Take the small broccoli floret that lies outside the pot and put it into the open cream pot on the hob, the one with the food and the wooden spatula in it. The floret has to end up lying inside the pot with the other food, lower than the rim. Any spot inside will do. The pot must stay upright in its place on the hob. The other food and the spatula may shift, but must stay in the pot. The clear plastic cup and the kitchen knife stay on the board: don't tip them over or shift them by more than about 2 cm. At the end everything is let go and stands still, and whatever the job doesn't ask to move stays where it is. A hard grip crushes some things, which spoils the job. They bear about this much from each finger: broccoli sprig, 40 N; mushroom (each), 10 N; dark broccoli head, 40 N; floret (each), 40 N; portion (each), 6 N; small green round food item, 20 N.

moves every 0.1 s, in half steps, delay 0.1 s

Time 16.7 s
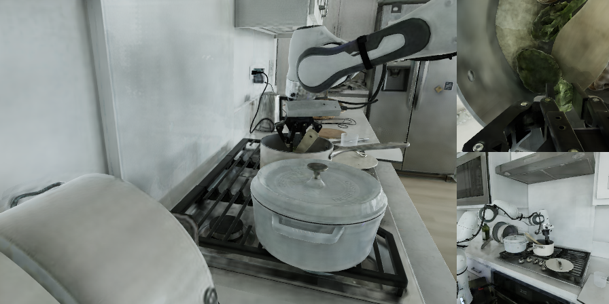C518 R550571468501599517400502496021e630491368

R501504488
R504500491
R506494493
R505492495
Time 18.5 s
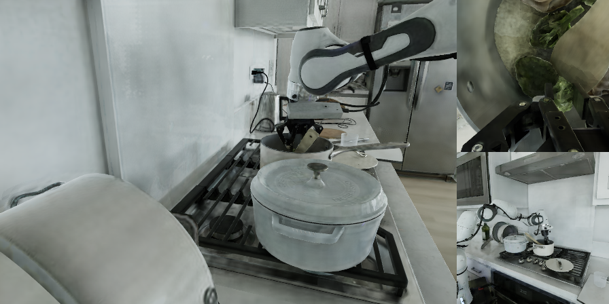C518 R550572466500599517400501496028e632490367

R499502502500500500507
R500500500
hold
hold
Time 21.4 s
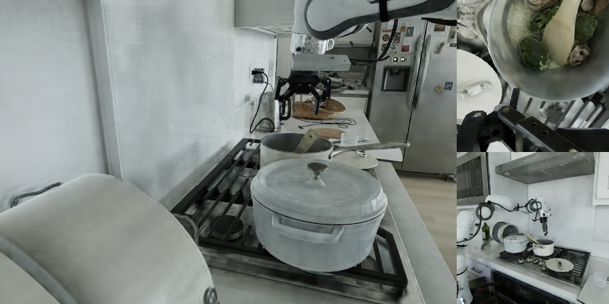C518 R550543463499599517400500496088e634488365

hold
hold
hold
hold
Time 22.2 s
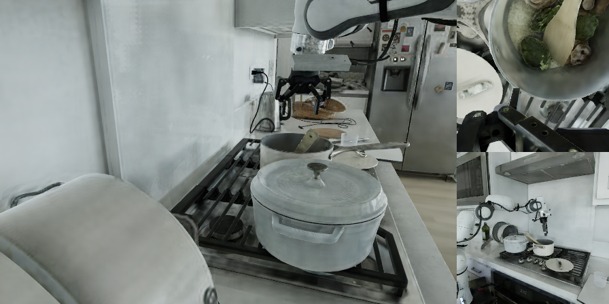C518 R550543463500598517400500496088e634488365

done
